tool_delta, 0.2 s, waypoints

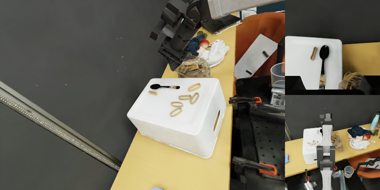R -20 327 523, -66 64 39, 50 -1 86, 34. Camera 582, -32 58 75, 88 48 0

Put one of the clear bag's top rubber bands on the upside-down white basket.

R470521478516489486499
